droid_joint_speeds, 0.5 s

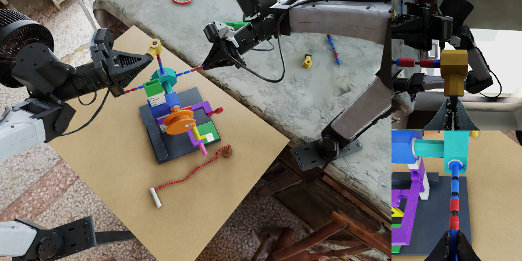R joints 22 95 64 -27 -54 -54, 293 -129 166, -2 87 -50, 100 4 2, 7. L joints -38 92 53 40 50 -93, 263 25 289, 2 -100 2, 3 3 100, 5. Camera -83 15 709, 36 -10 -93, -32 -95 -2

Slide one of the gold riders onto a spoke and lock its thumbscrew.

[0.00, 0.00, 0.00, 0.00, 0.00, 0.00, 0.95, 0.00, 0.04, -0.05, 0.09, 0.00, 0.00, 1.00]
